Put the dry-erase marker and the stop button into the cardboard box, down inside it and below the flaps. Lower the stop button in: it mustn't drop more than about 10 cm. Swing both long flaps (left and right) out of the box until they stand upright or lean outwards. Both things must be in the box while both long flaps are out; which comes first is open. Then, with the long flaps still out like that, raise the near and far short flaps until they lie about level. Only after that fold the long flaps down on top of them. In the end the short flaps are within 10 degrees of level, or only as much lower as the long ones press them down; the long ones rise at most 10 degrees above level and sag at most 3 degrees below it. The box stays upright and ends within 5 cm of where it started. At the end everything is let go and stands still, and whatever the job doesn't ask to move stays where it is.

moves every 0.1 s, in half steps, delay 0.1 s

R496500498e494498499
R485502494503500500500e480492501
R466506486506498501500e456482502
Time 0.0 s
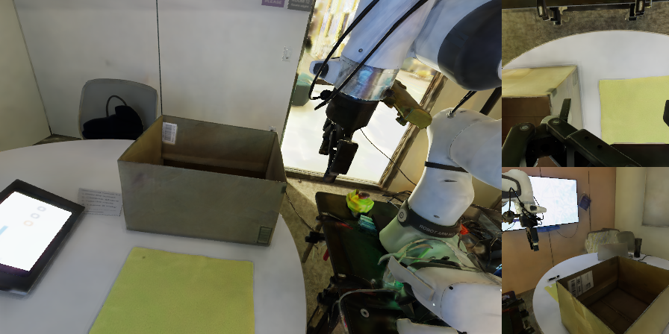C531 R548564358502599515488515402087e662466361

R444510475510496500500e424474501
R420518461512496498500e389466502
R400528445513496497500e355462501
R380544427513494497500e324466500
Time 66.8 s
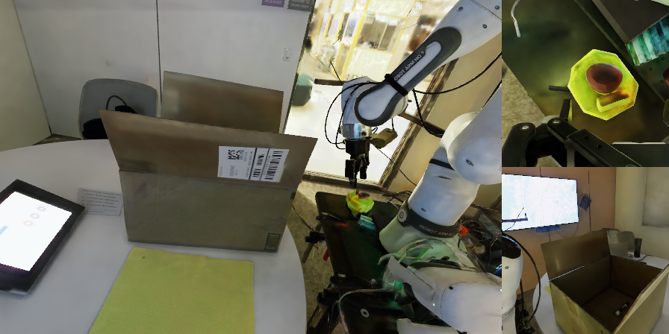C531 R612611421531592475435501424086e638460377

R509534493498448497500
R508538491496446498500
R505538491497448500500
R505536491496452501500
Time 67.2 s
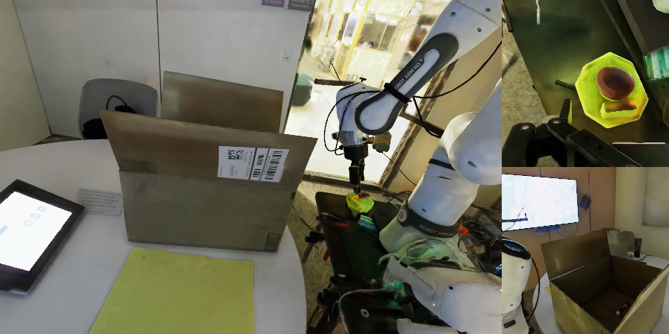C531 R614614421538591482453502412086e634460378

R503532490496458501500
R503528490496462501500
R501528492497462502500
R501528492497462502500
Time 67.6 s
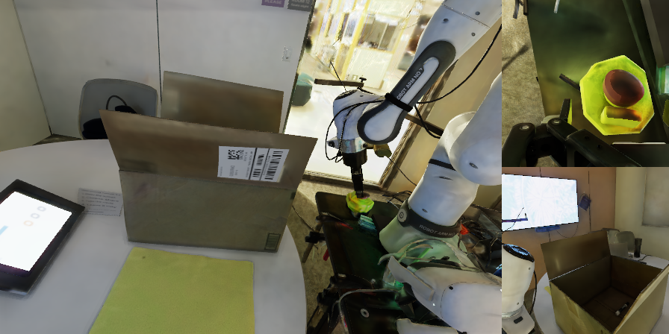C531 R615618421543589489472502404086e630460381

R498522488495472504500
R497516487495482504500
R494512489497488505500
R493510491497492505500
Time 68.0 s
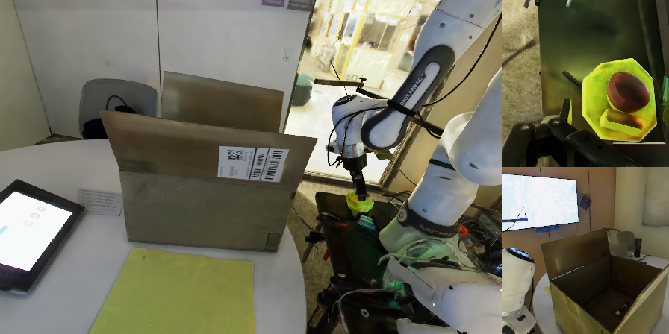C531 R616620421545589493483501401086e627460382

R493508491497494505500
R494508489497494505500
R495508491498496504500
R498506491
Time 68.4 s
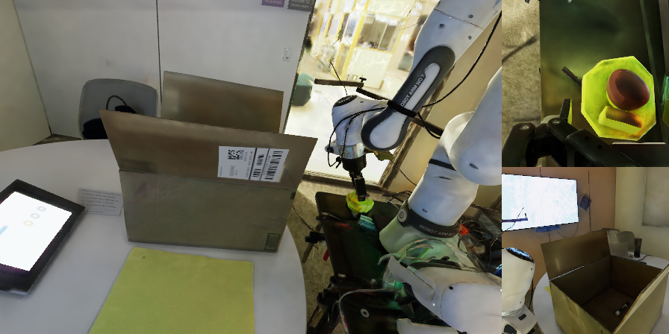C531 R615620420545589494486500401086e627460382

R499502496
R502500499
hold
hold
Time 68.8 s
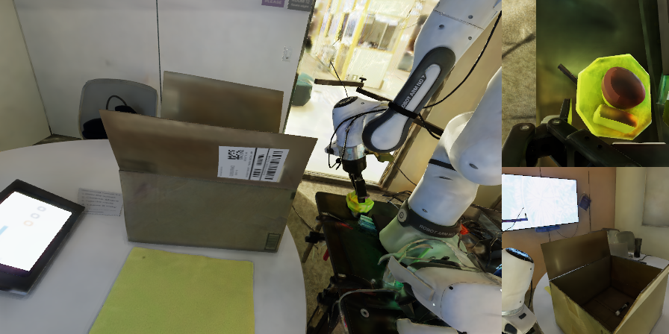C531 R615621419544590494487500401086e626460382

hold
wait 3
R500502500
R503506500
R507514499
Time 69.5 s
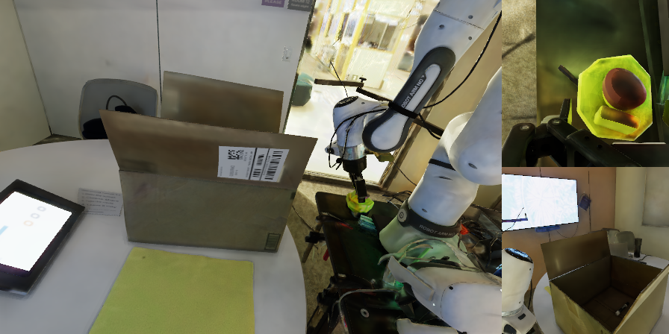C531 R615621419544590494486500401086e626460382

R512524498
R517532499
R518534501
R518532501
